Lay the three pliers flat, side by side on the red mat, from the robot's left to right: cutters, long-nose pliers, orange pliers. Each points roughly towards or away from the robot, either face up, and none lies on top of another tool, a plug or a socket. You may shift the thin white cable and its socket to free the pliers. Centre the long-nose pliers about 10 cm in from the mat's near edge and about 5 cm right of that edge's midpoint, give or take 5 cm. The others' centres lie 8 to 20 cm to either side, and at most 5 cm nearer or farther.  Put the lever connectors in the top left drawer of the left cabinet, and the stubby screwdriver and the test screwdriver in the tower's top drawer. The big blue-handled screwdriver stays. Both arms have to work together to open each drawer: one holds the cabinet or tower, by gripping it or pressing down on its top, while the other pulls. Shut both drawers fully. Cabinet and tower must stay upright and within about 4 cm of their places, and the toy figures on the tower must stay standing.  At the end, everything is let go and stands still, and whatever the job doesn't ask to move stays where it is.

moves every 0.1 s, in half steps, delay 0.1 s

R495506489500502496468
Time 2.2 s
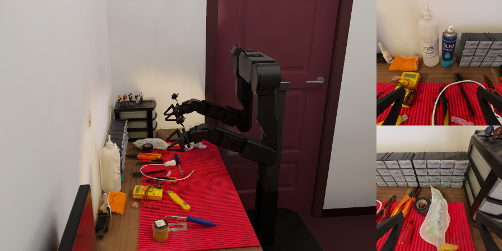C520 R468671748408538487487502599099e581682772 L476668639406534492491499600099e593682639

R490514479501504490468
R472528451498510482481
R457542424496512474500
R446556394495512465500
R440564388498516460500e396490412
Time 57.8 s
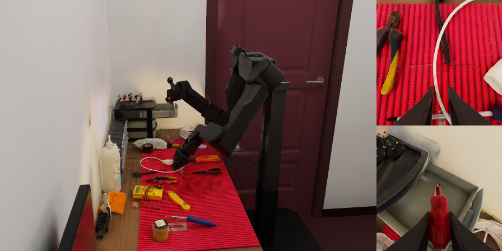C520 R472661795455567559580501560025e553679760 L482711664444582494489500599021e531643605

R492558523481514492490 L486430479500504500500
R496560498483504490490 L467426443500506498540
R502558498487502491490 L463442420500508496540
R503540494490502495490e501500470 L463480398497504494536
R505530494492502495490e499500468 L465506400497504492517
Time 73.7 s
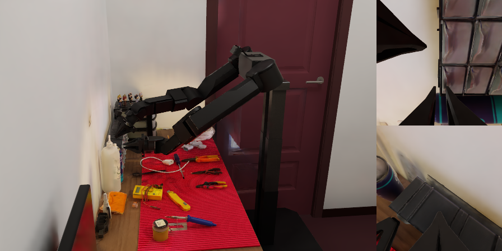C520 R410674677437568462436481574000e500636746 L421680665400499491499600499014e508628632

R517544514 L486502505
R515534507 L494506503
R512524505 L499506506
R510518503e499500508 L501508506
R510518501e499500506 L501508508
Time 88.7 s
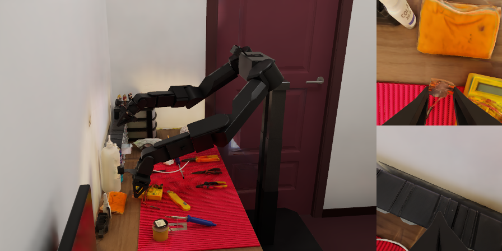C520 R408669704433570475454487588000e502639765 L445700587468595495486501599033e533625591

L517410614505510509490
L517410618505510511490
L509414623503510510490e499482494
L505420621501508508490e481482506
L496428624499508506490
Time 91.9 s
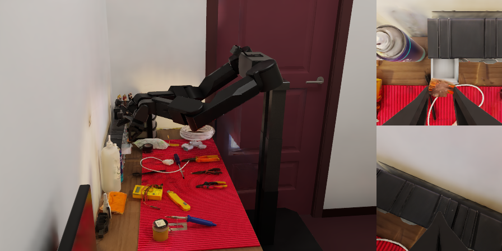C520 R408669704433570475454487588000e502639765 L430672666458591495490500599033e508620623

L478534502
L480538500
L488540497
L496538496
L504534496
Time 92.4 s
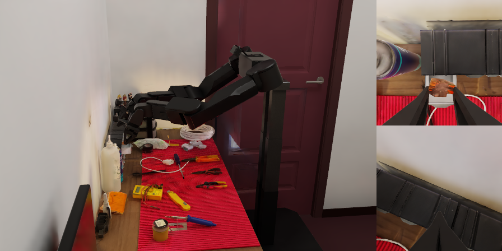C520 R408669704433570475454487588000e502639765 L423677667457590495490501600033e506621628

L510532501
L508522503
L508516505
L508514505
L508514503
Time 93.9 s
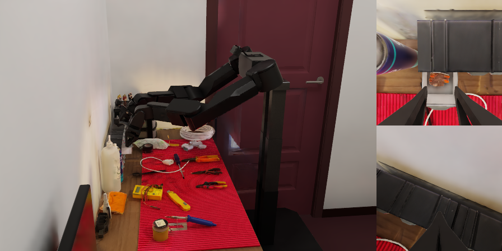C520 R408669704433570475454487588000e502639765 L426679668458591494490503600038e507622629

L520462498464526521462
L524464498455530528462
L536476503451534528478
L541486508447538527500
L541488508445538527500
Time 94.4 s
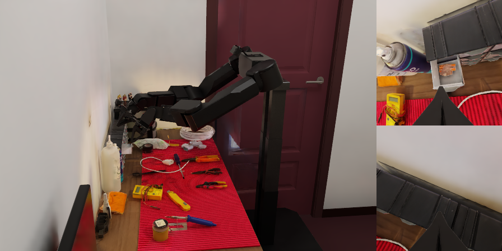C520 R408669704433570475454487588000e502639765 L432675667438574474508539592000e507620625

L540490504445536525500
R501500488500498500500 L530494501445536527500
R502500476500494500500 L524498498447536527500
R506500440502486500500 L517510494445534525500
R506496412504480502500 L507514493445532525500
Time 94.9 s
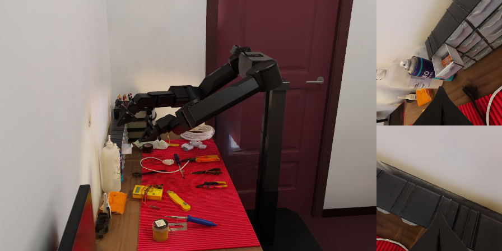C520 R408669703433570473452487587000e501638764 L441676669414541469517580558000e506618627

R511502386506476503500 L493522491445530527500
R515510385506474501500 L483522492443530531500e509536511
R510522419506482501500 L483526492449526527500e516546500
R503530448506490501500 L488544475462516517500
R502530474504494498500 L486522481468514515500
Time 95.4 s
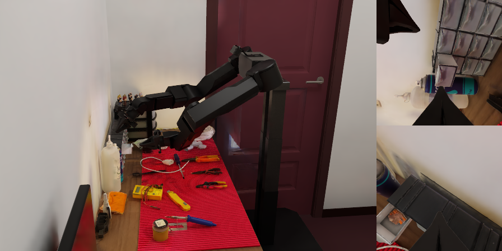C520 R411670681437568463437484576000e498634753 L440682670401508485506599514000e506624631

R503522484 L486506481477506512500
R501508486 L490494497489504507500e509512487
R503502484 L496494504496504504500e509510485
R504498482 L499498492
R503496484 L497496488
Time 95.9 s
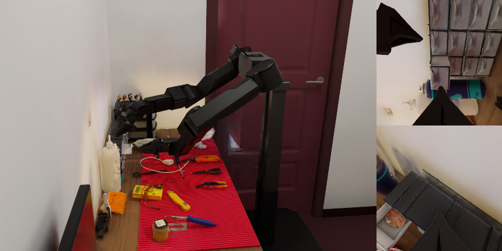C520 R410674680438570463436483575000e498633750 L439685670400501491500600501000e508628631

R503496486 L497494488
R503496484 L497496488
R503498488 L497494492
R501498494 L496494498
L498496502
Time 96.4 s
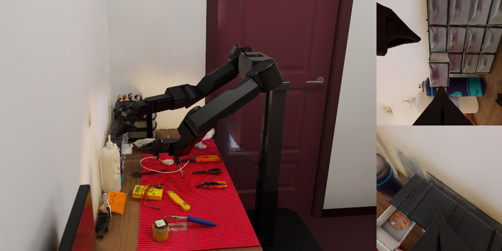C520 R411673678438569463436483575000e498633749 L439685668401501490500600500000e509628630

hold
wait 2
R500504500 L494500499
R500508498 L488500499
R502518500 L472498495
R504526498 L458498494e513522493
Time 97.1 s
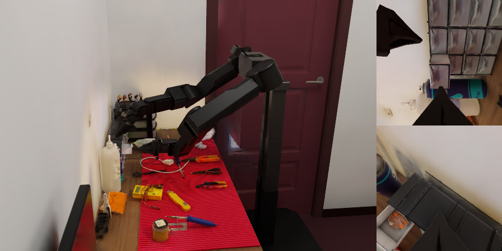C520 R410674679438569463436483575000e498633749 L438685668400500492500600500000e509629630

R510534501 L444494493e514526497
R512540505 L445502485506492501500
R516540505 L447508483500492498500
R519542510 L448500493
R515532509 L456496498
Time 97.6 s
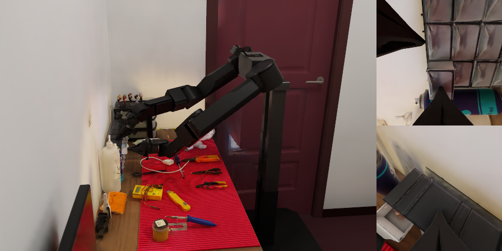C520 R411678679438569463436482575000e498634748 L425684666400500492500600499000e510631632

R511524509 L464500495
R511526511 L478506496
R511526511 L488506497
R511524511 L496506500
R511524511e501504508 L498506500
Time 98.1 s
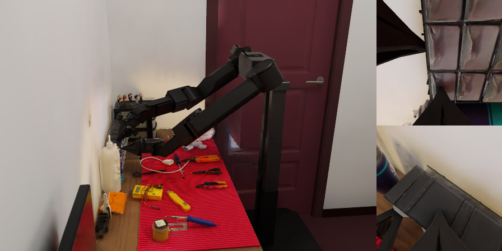C520 R411679678437568462436482575000e499635749 L418683665400499491499600498000e509632636

R509524511e501504508 L500506500
R507522509 L500506500
R505520507 L508504501
R505518507 L518504502
R505518507 L547504508
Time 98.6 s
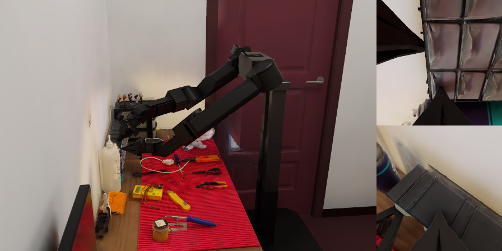C520 R412679678437567462435482574000e499635749 L419683665401499489499600499000e509632636

R505518509 L571504517
R504514504 L587508516502506496540
R502508504 L593506519502506498540e519504446
R496492502 L572500523502508498540e520508456
R492476497 L549504511507502495530
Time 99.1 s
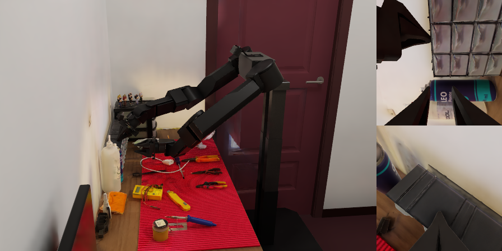C520 R412679678437568462435482574000e499635750 L435683667401498489498600498036e511632628

R495450506 L529506509504502496517
R501426510 L513502509502504498507
R508410523495500506540 L508502505
R514400527493498509540 L506502503e509510491
R513414515493498509531 L506502503e511510489
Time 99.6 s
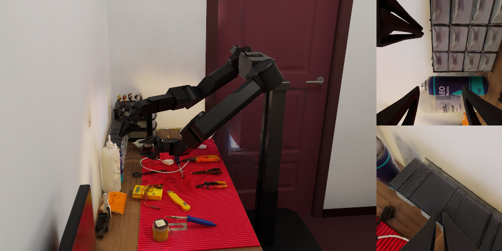C520 R416673684441573466435481574019e499636755 L440683668400499490499600499059e513632624

R510430505493498509510 L506504497
R503448492493496507500 L506502501
R497460492493498505500
R492468497494500503500
R492468495493500505500
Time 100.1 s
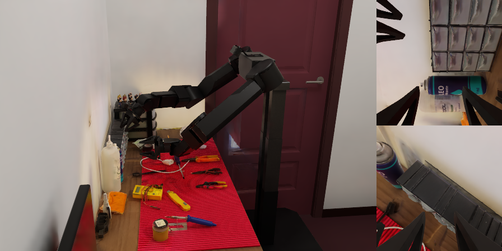C520 R418667686439572465435481574039e500637761 L440684668400500490500600500059e514633623

R490470497495500506500
R492470495
R492472497
R494480497
R494484499
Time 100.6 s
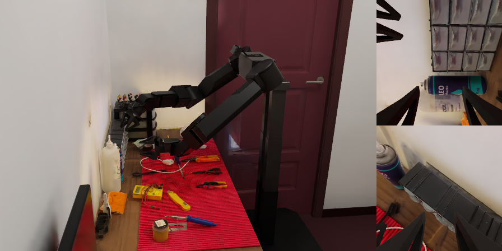C520 R419666686439571464435482574039e500637761 L440684668400500490500600500059e514634623

R494488499
R496494500
hold
hold
hold
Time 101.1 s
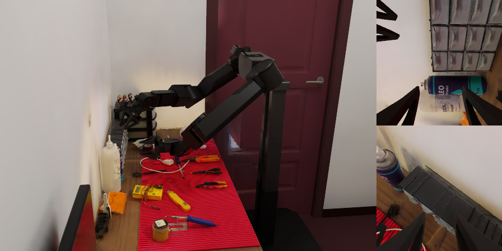C520 R418664686439570464435482574039e500637761 L440684668400500490500600500059e514634623

hold
hold
hold
hold
hold
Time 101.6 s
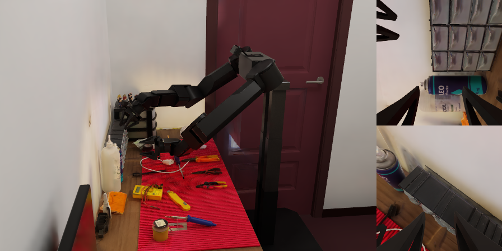C520 R418664686438570464435482574039e500637761 L440684668400500490500600500059e514634623

hold
hold
hold
hold
hold
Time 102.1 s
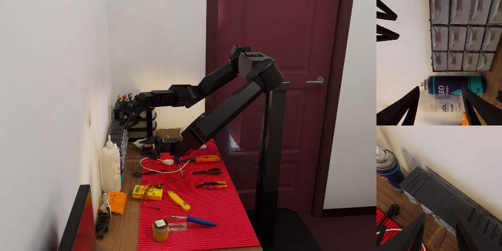C520 R418664686438570464435482574039e500637761 L440684668400500490500600500059e514634623

done
